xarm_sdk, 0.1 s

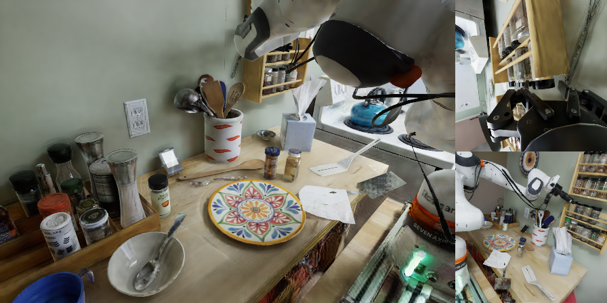R 674 -180 438, 59 -72 -37, 80 58 14, 69. Camera 24 616 467, 64 -62 -46, -69 -73 3
arm.set_servo_cartesian([673.5, -180.5, 438.4, 160.0, 66.6, 107.7])
arm.set_gripper_position(658)

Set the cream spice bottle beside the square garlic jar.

arm.set_servo_cartesian([673.6, -181.0, 437.1, 162.4, 68.5, 109.8])
arm.set_gripper_position(661)
